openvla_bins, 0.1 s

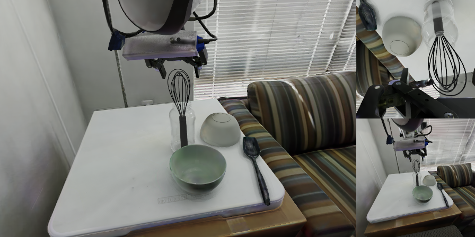R 8 -112 536, 23 53 82, -96 -3 28, 87. Camera 448, -4 -86 -51

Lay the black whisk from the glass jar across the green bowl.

125 124 128 129 129 128 254
